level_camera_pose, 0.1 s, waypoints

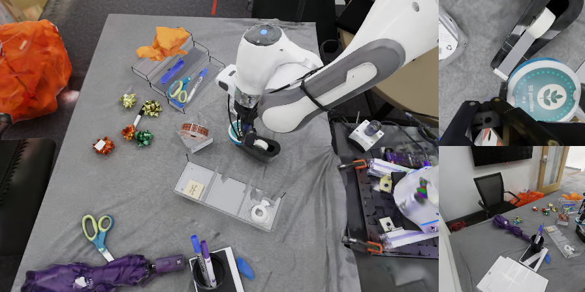R 68 716 410, -4 100 -4, 12 -3 -99, 77. Camera 852, 0 89 45, 100 0 0
R517679353496600496512497401077

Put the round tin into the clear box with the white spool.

R520684383500600499501499400038
